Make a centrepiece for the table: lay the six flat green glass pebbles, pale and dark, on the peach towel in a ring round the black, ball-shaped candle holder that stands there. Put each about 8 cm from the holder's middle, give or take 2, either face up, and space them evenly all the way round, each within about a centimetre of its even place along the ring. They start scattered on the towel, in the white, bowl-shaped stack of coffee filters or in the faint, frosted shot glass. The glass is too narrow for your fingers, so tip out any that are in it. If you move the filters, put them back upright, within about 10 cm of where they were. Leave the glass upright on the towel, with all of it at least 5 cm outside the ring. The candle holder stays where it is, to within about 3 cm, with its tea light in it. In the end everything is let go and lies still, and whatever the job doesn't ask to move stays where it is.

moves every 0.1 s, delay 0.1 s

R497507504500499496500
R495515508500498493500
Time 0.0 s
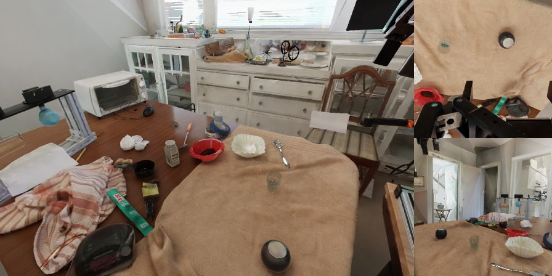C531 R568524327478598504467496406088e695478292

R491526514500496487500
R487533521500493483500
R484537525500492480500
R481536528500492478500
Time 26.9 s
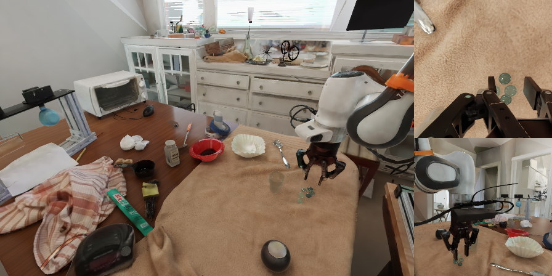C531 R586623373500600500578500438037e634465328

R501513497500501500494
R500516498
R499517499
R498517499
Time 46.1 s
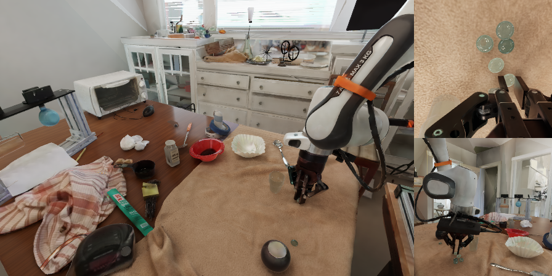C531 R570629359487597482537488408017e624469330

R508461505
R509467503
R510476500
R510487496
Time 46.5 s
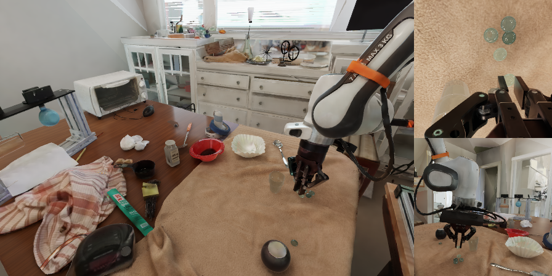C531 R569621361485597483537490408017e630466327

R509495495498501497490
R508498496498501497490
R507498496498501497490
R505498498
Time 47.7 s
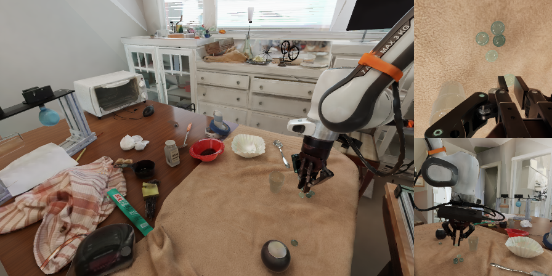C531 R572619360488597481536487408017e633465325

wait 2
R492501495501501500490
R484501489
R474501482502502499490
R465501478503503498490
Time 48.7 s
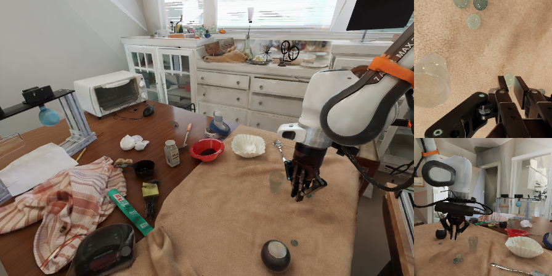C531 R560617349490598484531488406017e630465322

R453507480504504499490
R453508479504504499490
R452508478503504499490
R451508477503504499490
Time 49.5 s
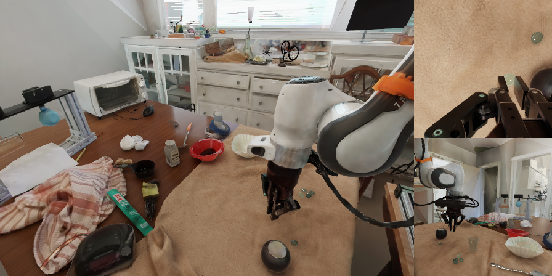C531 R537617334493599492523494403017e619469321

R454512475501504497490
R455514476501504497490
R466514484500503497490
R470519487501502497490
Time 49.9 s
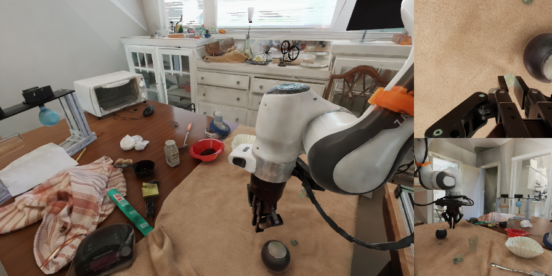C531 R526618327494600494520496402017e613472320

R474522489501502497490
R476524489501502497490
R480521491
R484521493
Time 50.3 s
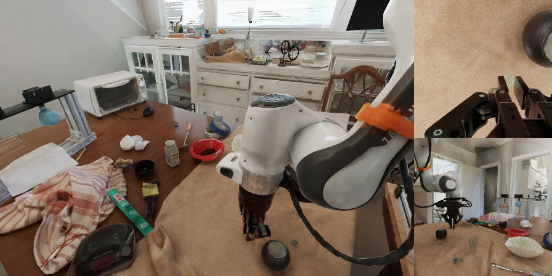C531 R521622324495600496518497402017e607475319

R488520496
R490520498
R491520498
R491516498
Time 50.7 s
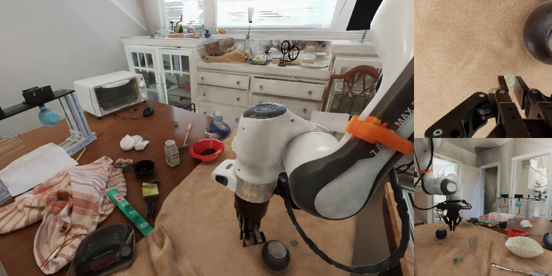C531 R520625324497600496517496402017e604477319

R490516497
R490516497
R490515498
R490515498
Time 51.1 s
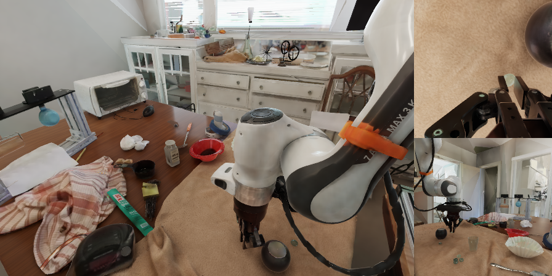C531 R521627324498600495517496402017e602478320

R489515498
R489513498
R489511498
R490510498
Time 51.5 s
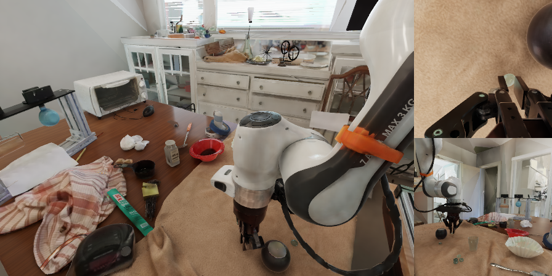C531 R521629324498600495517496402017e601479320

R490509498
R492508498
R494506498
R496504499500500500514
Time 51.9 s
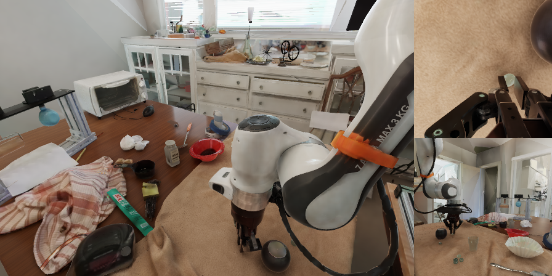C531 R518631323497600496517496402017e599481320

R498501499500500500511
R500500499500500500511
hold
hold
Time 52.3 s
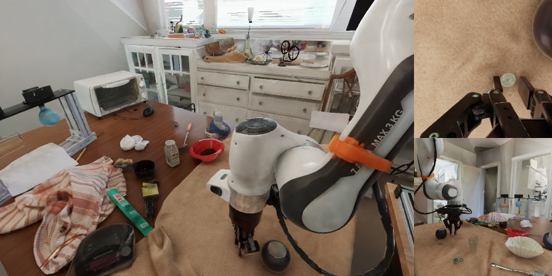C531 R518631323497600496517496402027e598481320

R501498500
R501498500
R501498500
R501498500
R501498500
R501498500
R501498500
R501498500
R501498500
R502498500
R502499500
R502499500
R502500500
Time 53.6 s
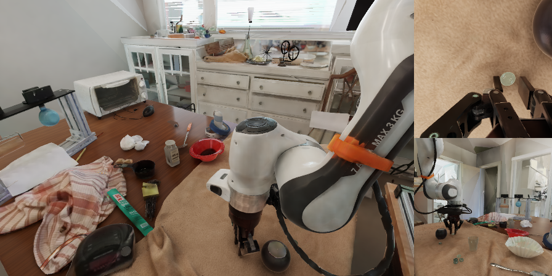C531 R518631323497600496517496402027e598481320

R503500500
R503500500
R503500500
hold
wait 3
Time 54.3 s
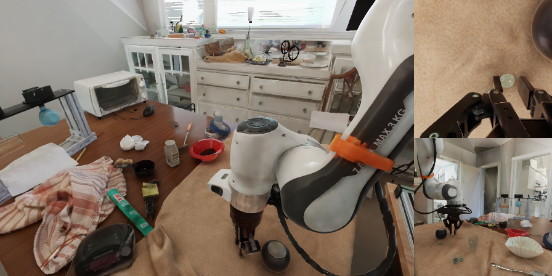C531 R518631323497600496517496402027e600480320

hold
R501490501
R503480503
R511472509
R521466514
R532470520
R539476524
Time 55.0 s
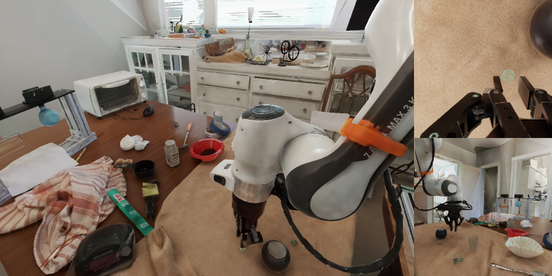C531 R520623327495600496516497401027e605476320

R544484526500498497500
R545491527500498497500
R545495527500498497500
R543496527500498497500
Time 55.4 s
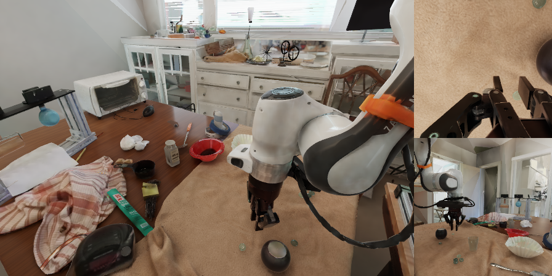C531 R532620335497600497515498401027e613471321

R541496528500498498506
R540496528500498499506
R539496529501497500505
R539496529
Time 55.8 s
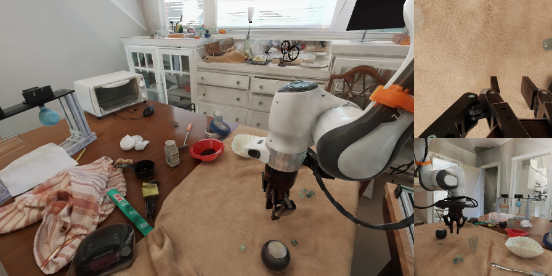C531 R545620343500600497515497401034e620469322

R538496529
R537497529501498501500
R537497530
R536497531502498501500
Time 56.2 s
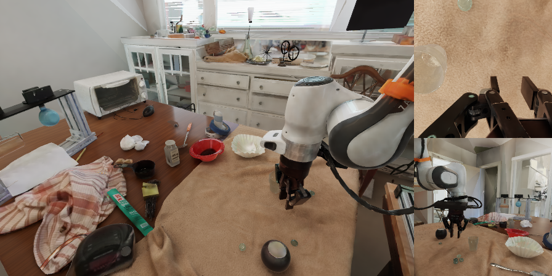C531 R557620350500600498515498401034e626467323

R536497531502498501500
R534498530502497501500
R524498523
R520500520501497501505
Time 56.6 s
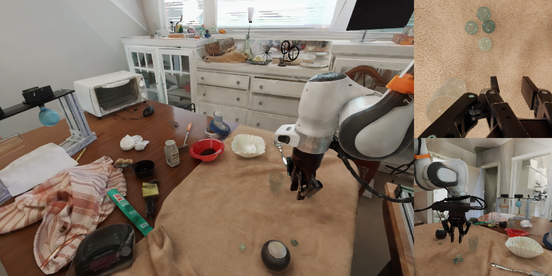C531 R568620358501600499515499401034e630466324

R516503517501498501505
R514504517
R513504517
R509503515
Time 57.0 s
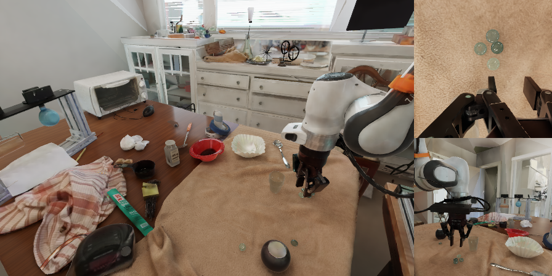C531 R573621361501600499515499401039e632465324

R504505512
R501507509
R499510508
R498512508
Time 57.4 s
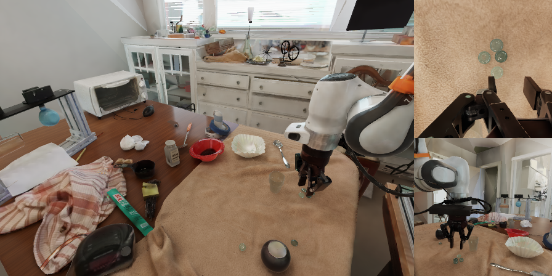C531 R575622362501600500515500401039e631465325

R498514508
R498513508
R497510508
R497507508
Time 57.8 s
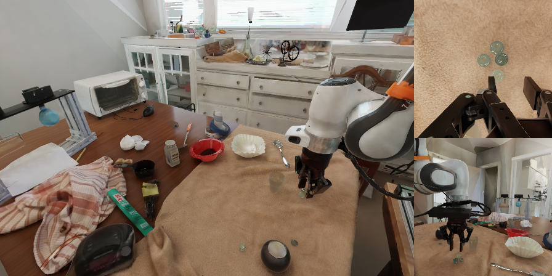C531 R575625362501600500516500401039e630466326

R496505509
R496504509
R496503509
R496503508
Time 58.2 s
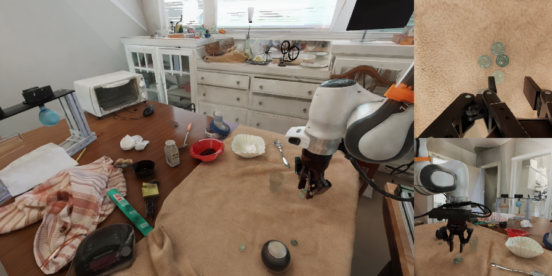C531 R575625363501600500517500401039e629467327

R496503506
R496502504
R497501502
hold
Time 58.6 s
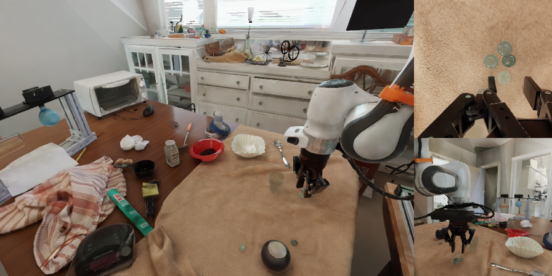C531 R574626364500600500517500401039e627467328

hold
hold
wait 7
R500502499500500500490
R500505499500500500490
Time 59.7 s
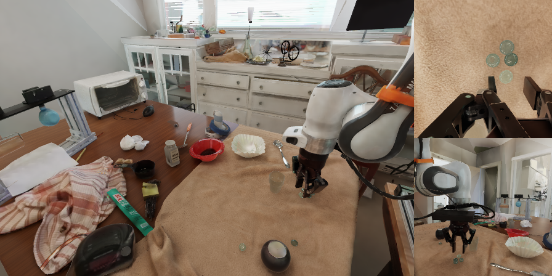C531 R574626364500600500517500401036e627467328

R500508499500500500493
R500509499
R500510499
R499511499
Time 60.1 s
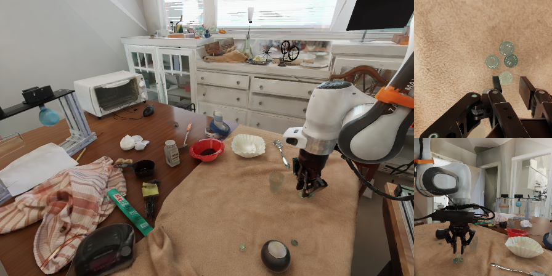C531 R574627364501600500517500401029e626468329

R499511499
R498510499
R498508499
R497506499
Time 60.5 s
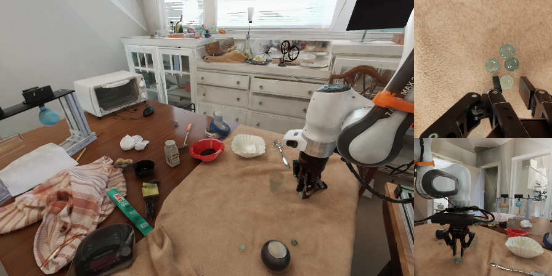C531 R575629364501600500516500401029e624468329

R497504499
R496503500
R497503499
R497502500
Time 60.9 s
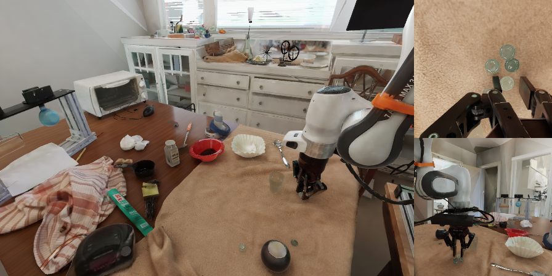C531 R574630364500600500517500401029e623469330

R498501500
R499501501
hold
hold
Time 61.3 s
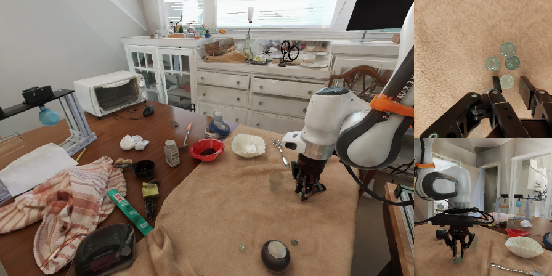C531 R574630364500600500517500401029e623469330

hold
hold
R501499500500500500471
R501499500500500500471
R501499500500500500474
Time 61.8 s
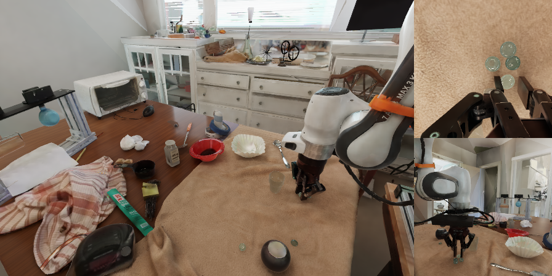C531 R574630364500600500517500401017e623469330

R501499500500500500483
R501499500500500500483
R501499500500500500483
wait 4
R501491500
R501483500
R501471500
R503460498
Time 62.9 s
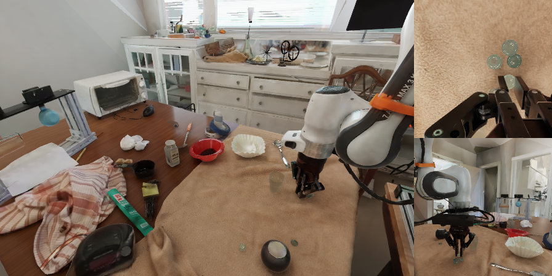C531 R573628365499600501517501401017e625468329

R505466497
R507475497
R509486497
R511495497
